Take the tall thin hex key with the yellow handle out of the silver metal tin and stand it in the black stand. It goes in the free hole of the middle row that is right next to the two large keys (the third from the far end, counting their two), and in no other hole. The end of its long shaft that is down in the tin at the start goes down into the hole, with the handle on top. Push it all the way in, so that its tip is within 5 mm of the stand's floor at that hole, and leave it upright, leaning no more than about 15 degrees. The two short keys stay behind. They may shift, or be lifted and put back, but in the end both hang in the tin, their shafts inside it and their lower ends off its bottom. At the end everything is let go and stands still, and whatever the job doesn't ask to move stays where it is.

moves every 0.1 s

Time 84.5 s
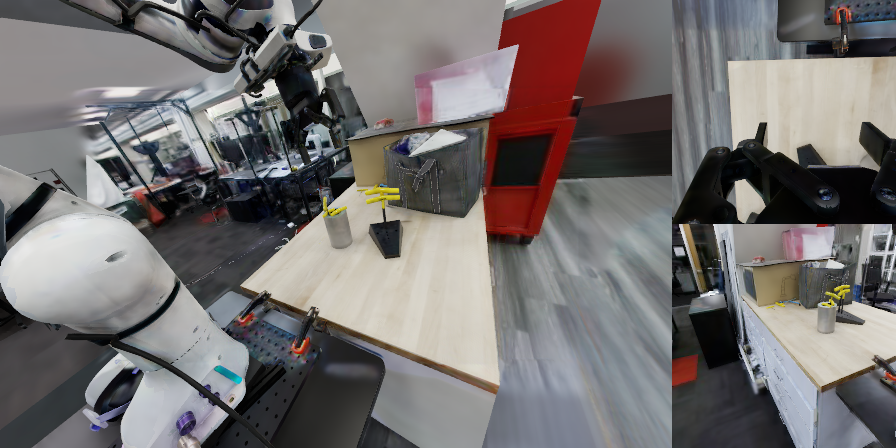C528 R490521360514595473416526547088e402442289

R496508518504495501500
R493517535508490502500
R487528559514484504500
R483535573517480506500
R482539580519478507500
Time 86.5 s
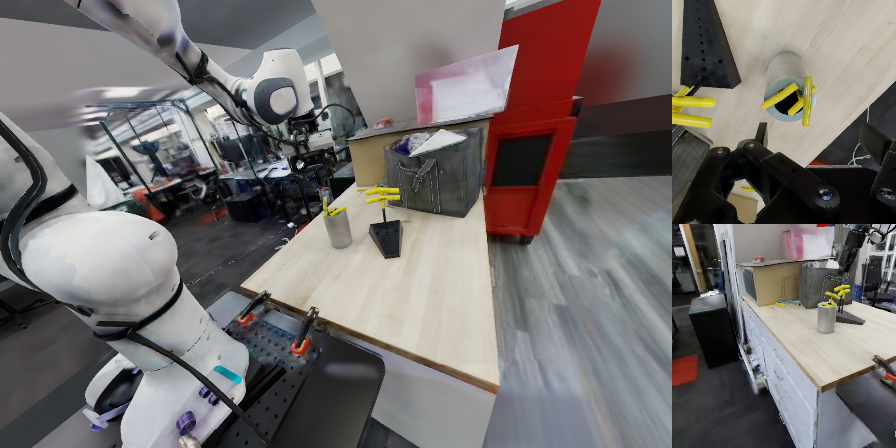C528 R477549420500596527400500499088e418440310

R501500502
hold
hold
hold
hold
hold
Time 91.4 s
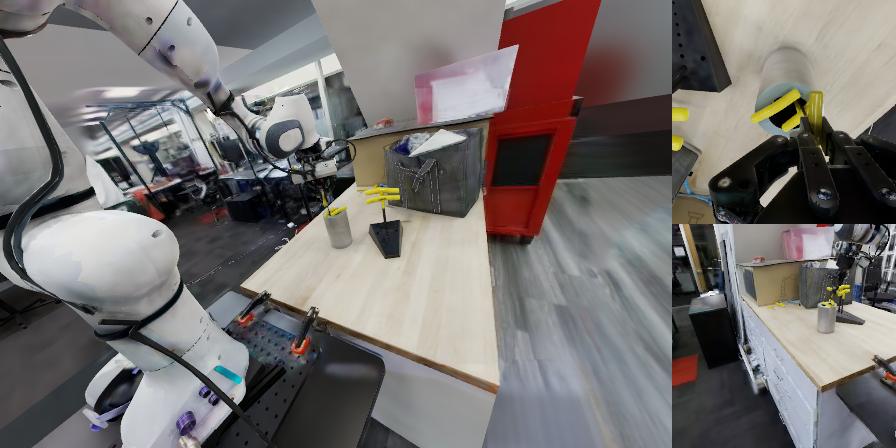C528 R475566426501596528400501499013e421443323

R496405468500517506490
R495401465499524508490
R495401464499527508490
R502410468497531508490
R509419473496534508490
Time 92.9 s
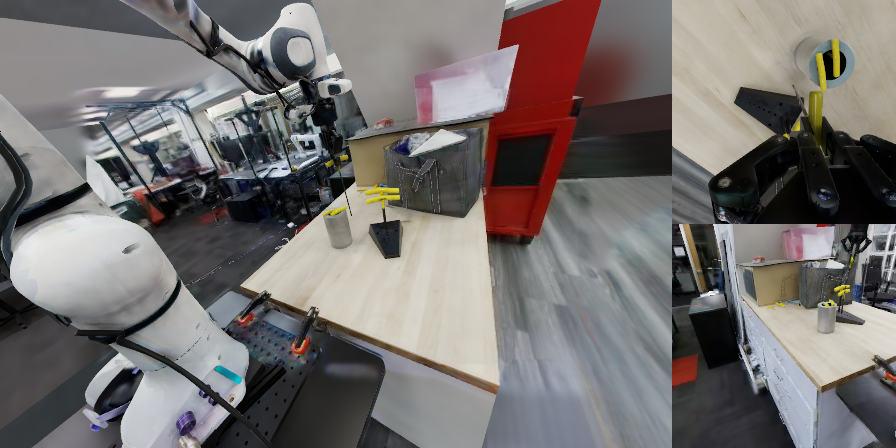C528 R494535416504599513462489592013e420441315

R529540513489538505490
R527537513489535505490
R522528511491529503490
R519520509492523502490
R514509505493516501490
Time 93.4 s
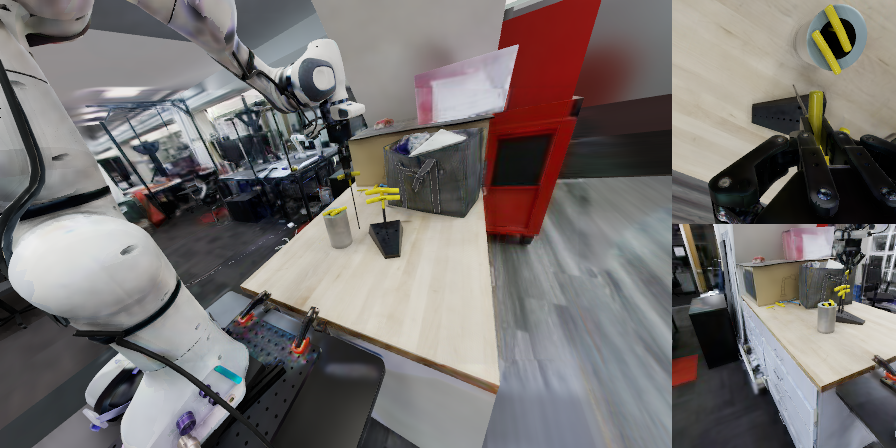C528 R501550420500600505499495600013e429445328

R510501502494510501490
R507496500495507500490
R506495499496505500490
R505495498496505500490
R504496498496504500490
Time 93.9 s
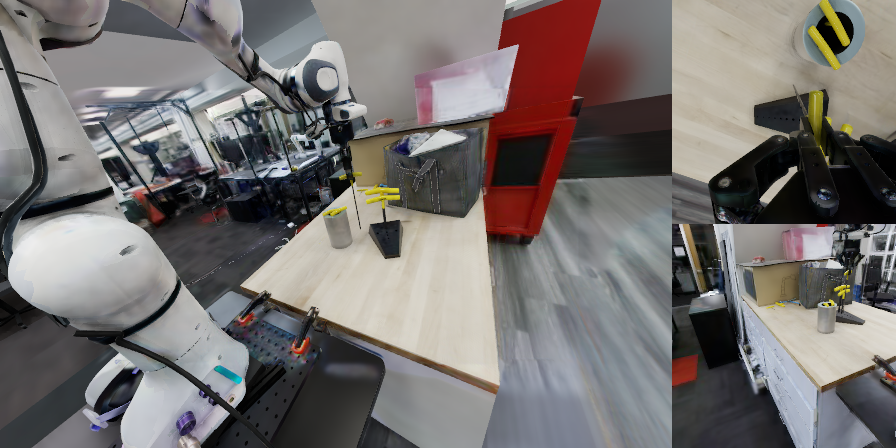C528 R503551421499600502505498600013e430446331

R504497498496503500490
R504499499497502500490
R502501500
R501502500
hold
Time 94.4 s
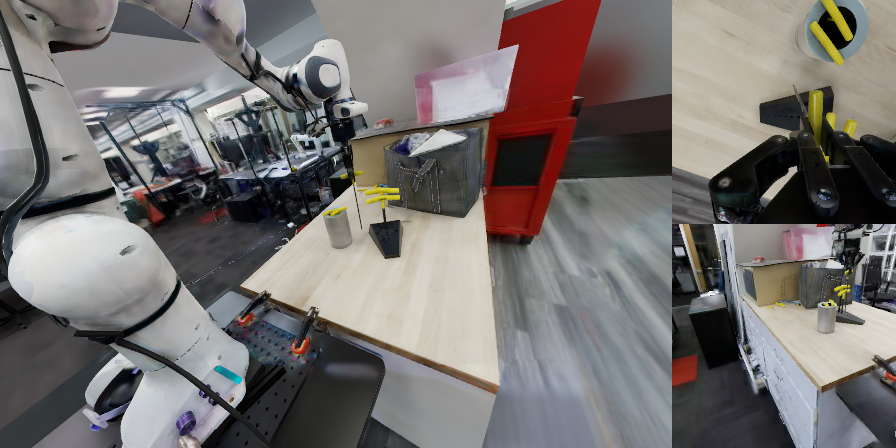C528 R504550421499600499508501600013e431447332

hold
hold
R498498500
R498498500
R498499500
R498499500
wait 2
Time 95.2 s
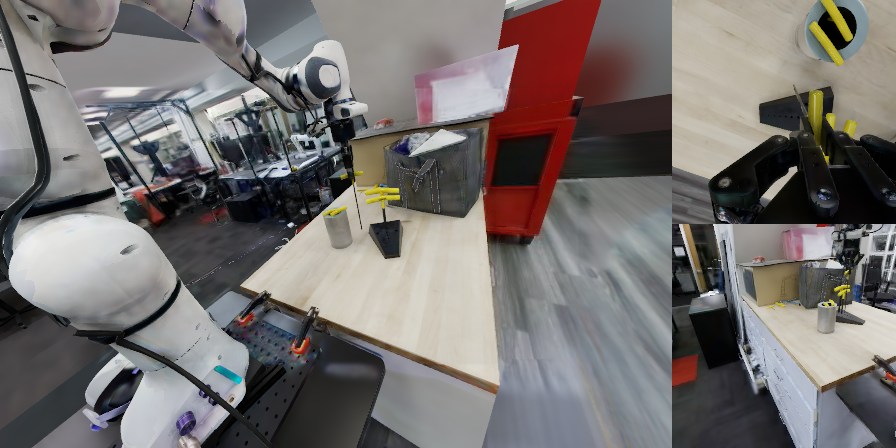C528 R504550421499600499508501600013e431447332

hold
hold
R513504502
R527509505501500499490
R540514509
R537515510
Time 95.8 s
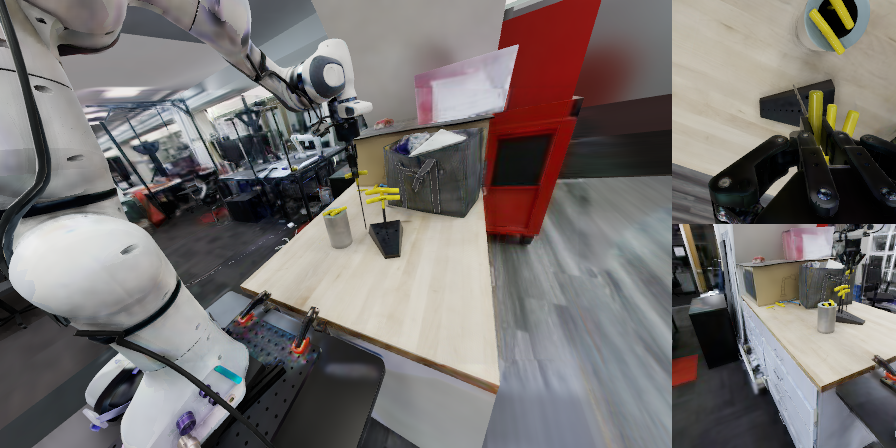C528 R509551421501600499509501600013e433448334

R540519513
R539520515502498500490
R538519515503498500490
R535518515503498501490
R531516515504498501490
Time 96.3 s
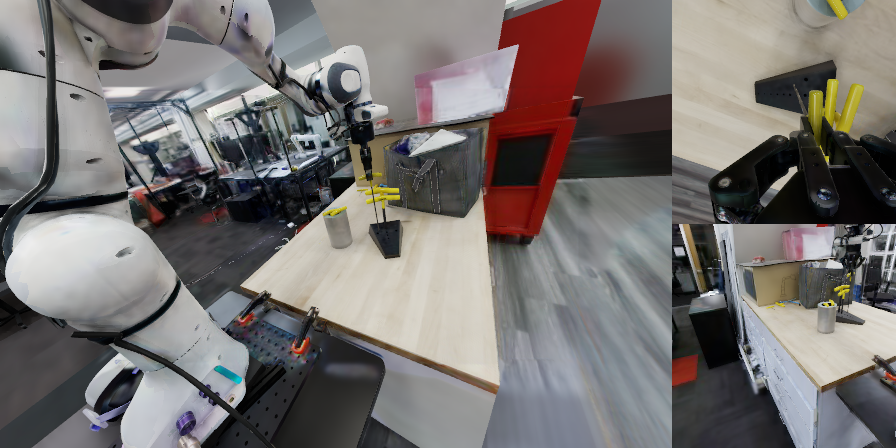C528 R520556422502600498510502600013e439453340

R524513514504498501490
R519513513504498501490
R515513512504498501490
R513513511503498501490
R513514511503498501490
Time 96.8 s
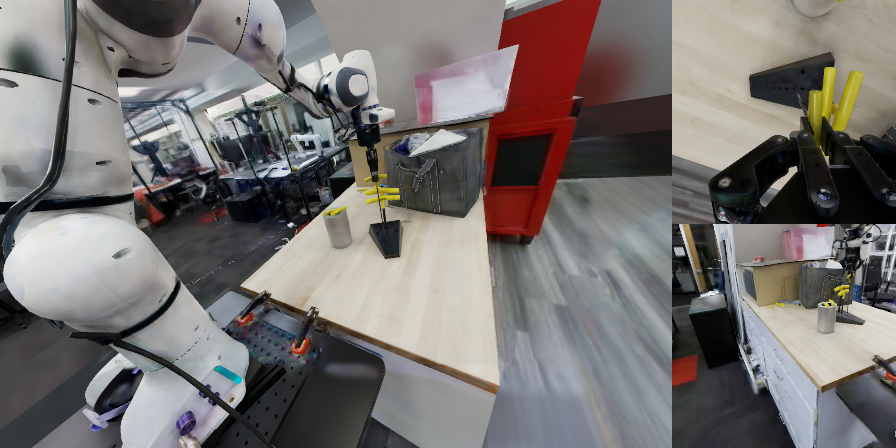C528 R524559424502600498510502600013e442456343

R513514511504498501490
R513515510504498501490
R512513509504498501490
R511511509504498501490
R509508508504498501490
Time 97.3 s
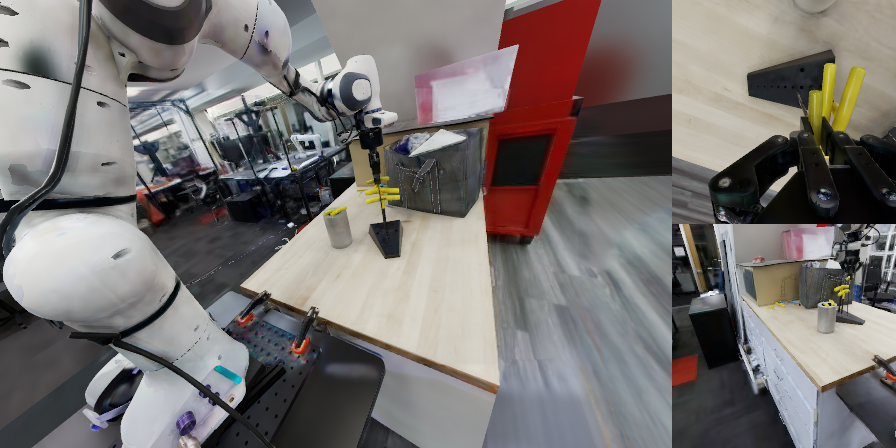C528 R526561425501600498510502600013e444458344

R508506508504498501490
R508506508504498500490
R507506508504498501490
R506506506503499501490
R504505504
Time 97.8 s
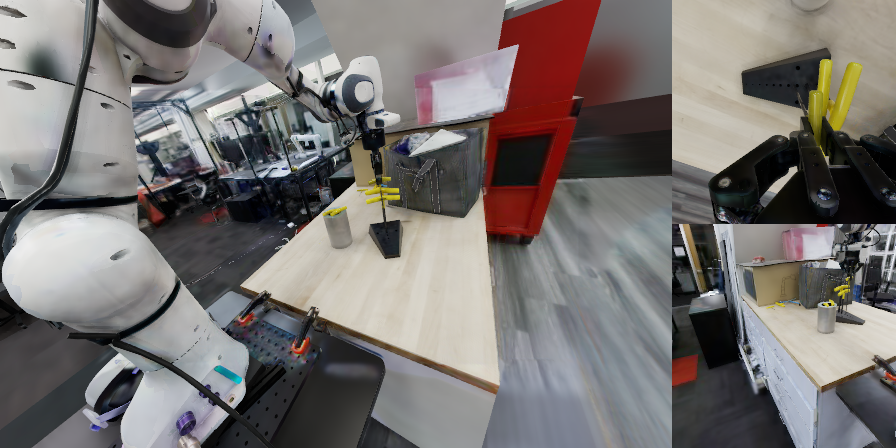C528 R527562426501600500509500600013e445459345

R502503504
R499500503
R498499502
R498498501
R499499499
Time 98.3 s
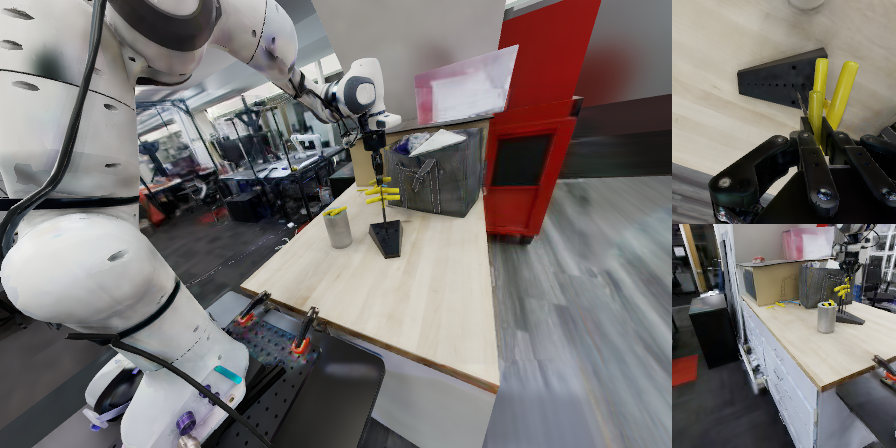C528 R528563427501600501508499600013e446460345

R499499498
R499499498
R499499498
R499499498
R499499498
R499499498
R499500498
R499501498
R498503498
R498505498
R498508498
R499510499
R499509499
R500507500
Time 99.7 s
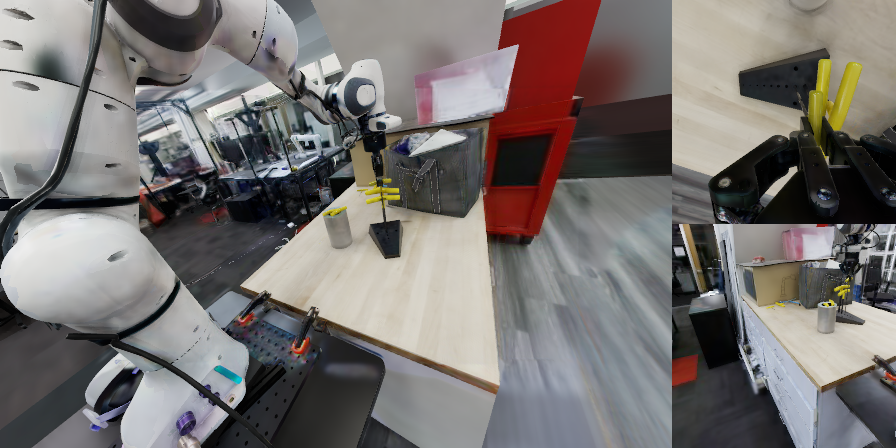C528 R528564426500600501508499600013e446460346

R500506501
R500505501
R500505501
R500505501
R500505501
R500504501
hold
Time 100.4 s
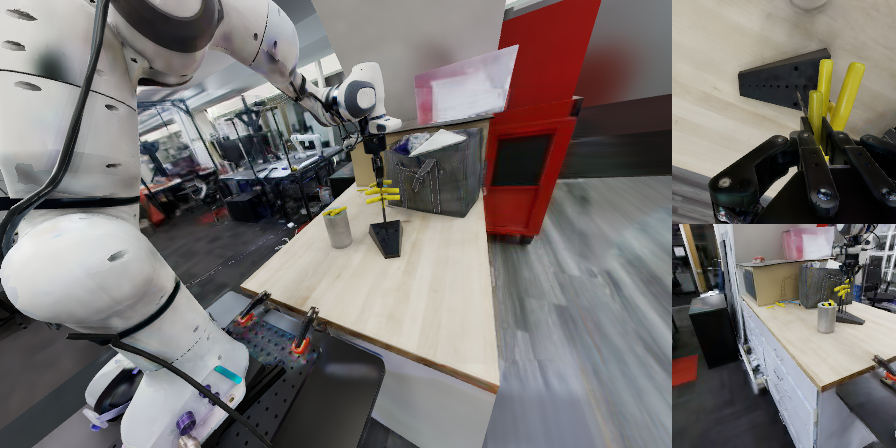C528 R528566426500600501508499600013e446460346

hold
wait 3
R500504500
R500508500
R500509500
R500511500
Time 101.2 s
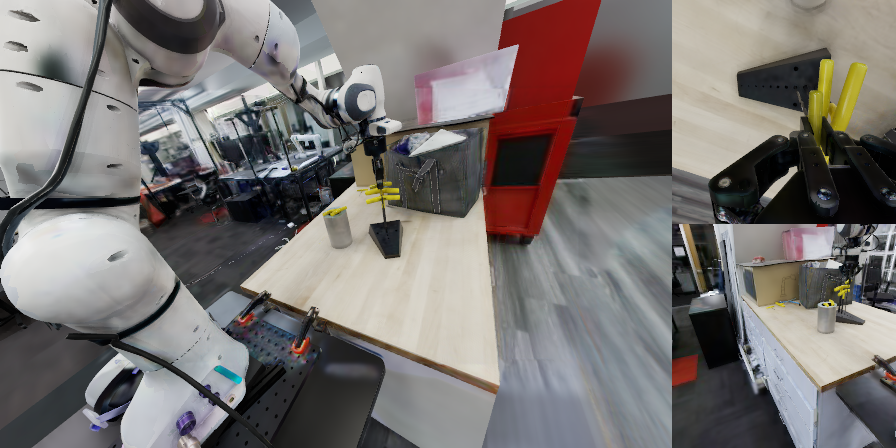C528 R528567427501600501508499600013e446460346

R500511500
R500511500
R500509500
R500509500
R500509500
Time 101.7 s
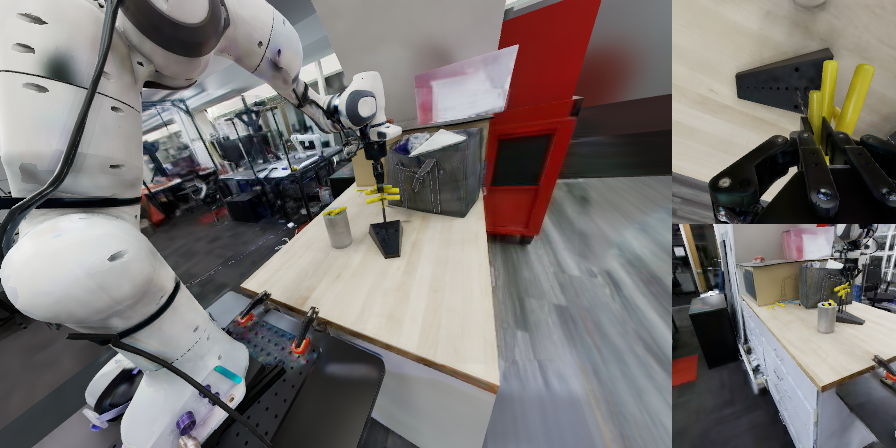C528 R528571427501600501508499600013e447461347

R500507500
R500505500
R500503500
R500502500
R500502500
R500502500
R500502500
R500502500
R500502500
R500502500
R500502500
R500502500
R500502500
R500502500500500500514
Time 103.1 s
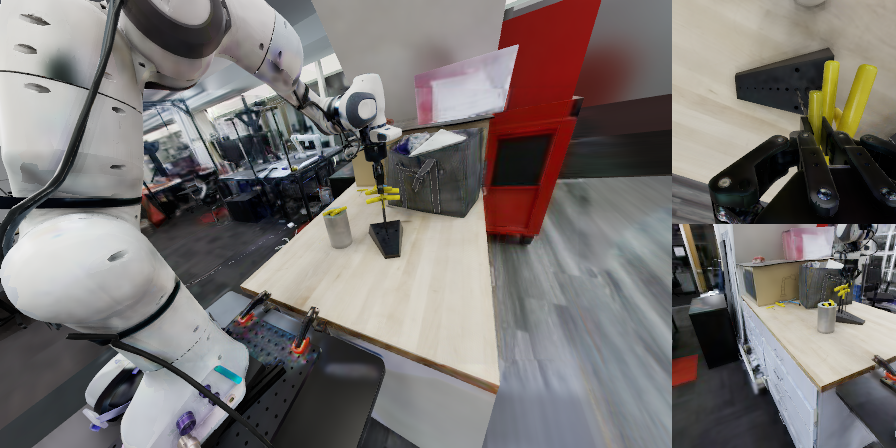C528 R528572427501600501508499600013e447462347

R500502500500500500513
R500502500500500500513
R500500500500499500505
R500495500
R500492500
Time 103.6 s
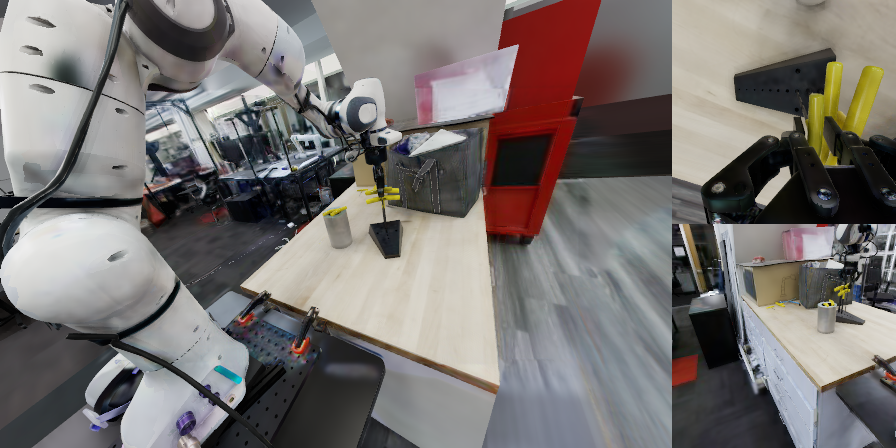C528 R527574427500600501509499600026e447462348

R500492500
R500492500
R500494499
R499496499
R499498498
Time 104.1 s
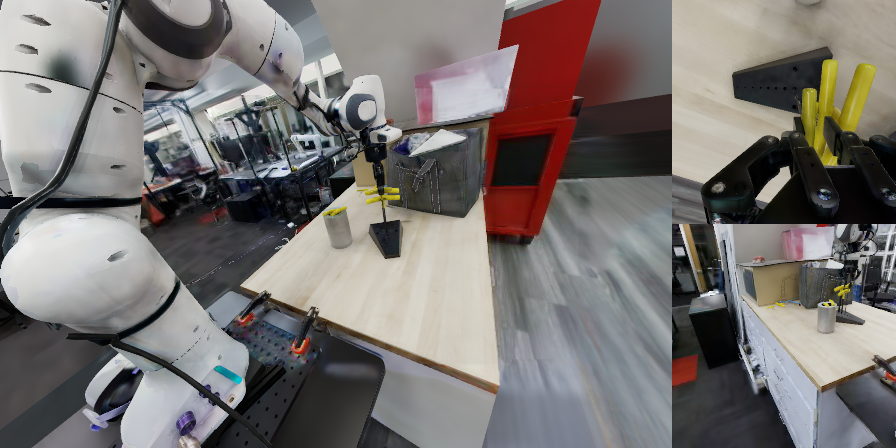C528 R528572427501600502508498600026e447461347

R499489498
R499479498
R497461495499500500531
R495447493499500500531
R492446489499500500540
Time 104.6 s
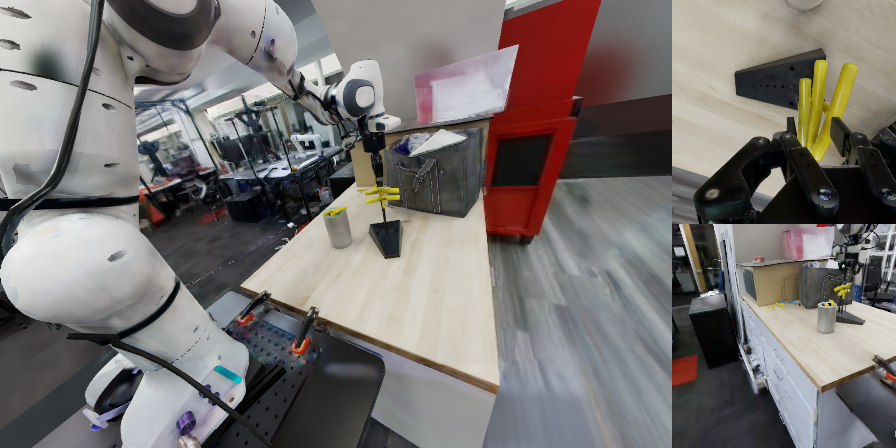C528 R527562427501600503508497600044e445459345

R491450485498500500540
R493469486498501500539
R497486488497501500529
R499500490497501499520
R501506491497501499510
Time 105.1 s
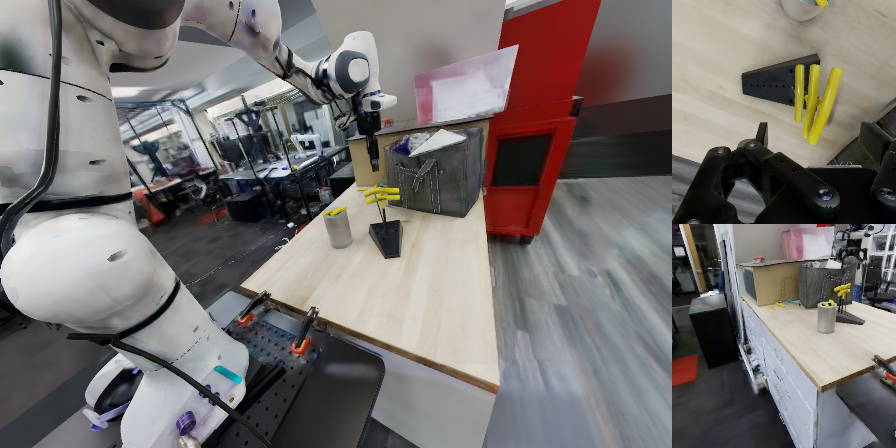C528 R525550426500600504507496600087e442454340

R501507492497501499500
R502505493497501499500
R502504495
R502502497
hold
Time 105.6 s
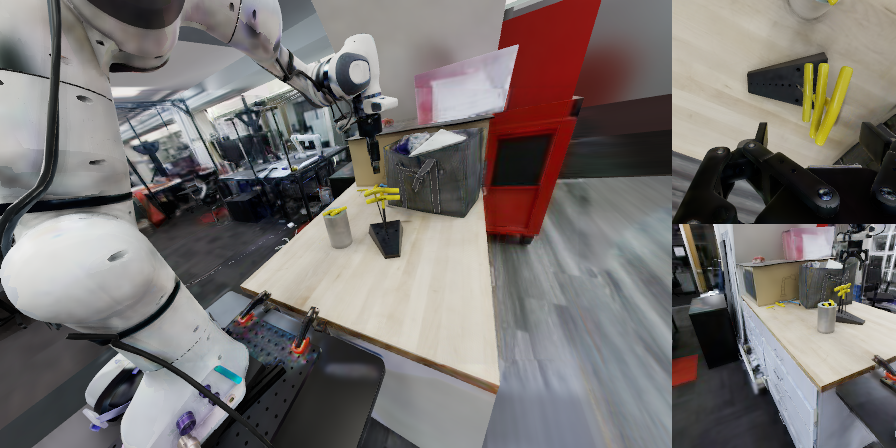C528 R525551424501600502507498600088e442454340

hold
hold
R499500502
hold
hold
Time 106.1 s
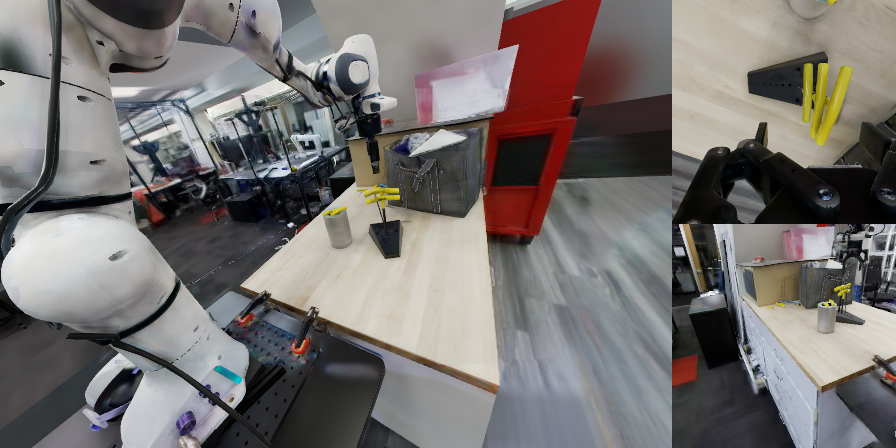C528 R525551424501600501508499600088e441454340

hold
hold
hold
hold
hold
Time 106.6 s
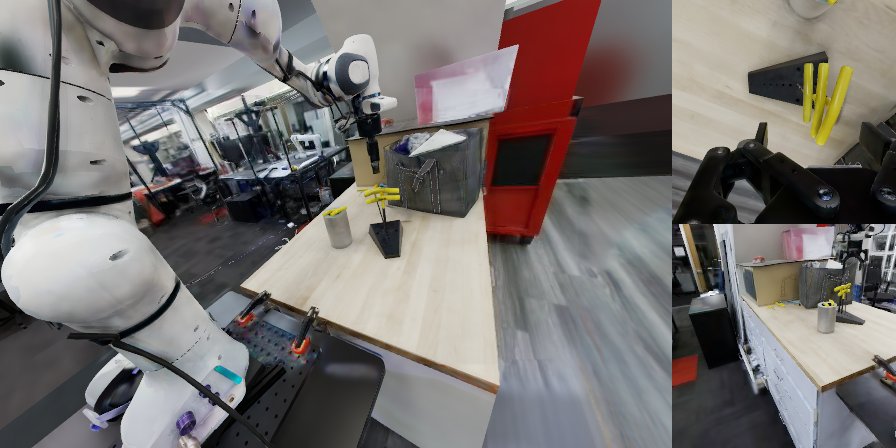C528 R525551424501600501508499600088e441454340

hold
hold
hold
hold
hold
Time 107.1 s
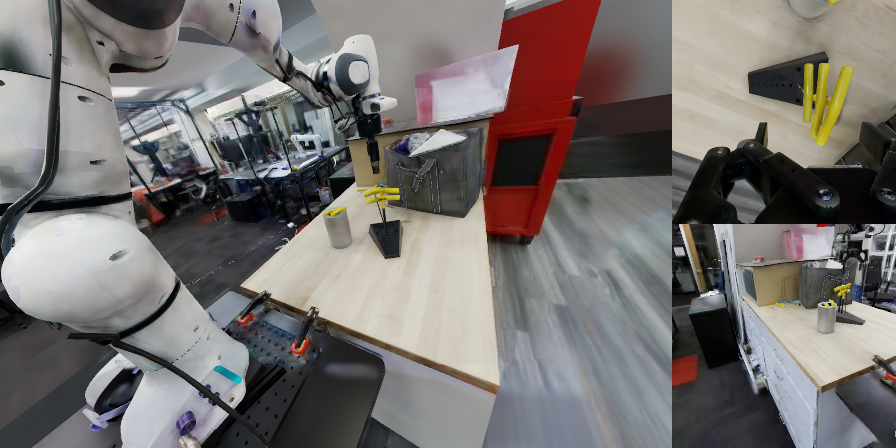C528 R525552424501600501508499600088e441455340

hold
hold
hold
hold
hold
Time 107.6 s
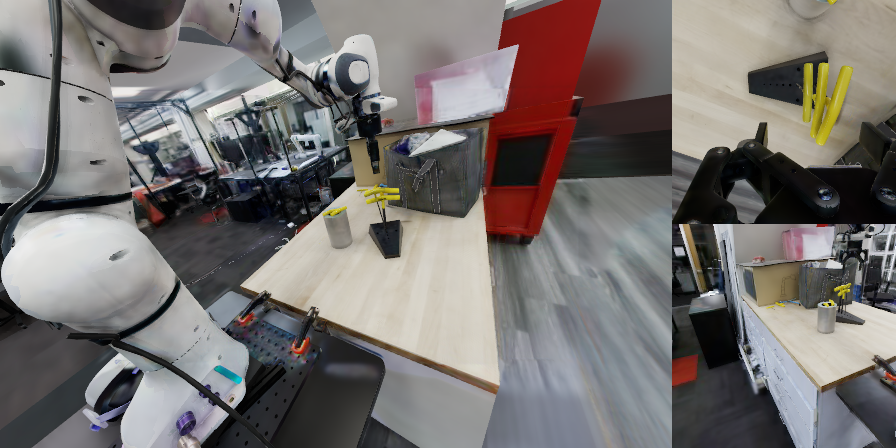C528 R525551424501600501508499600088e441455340

done
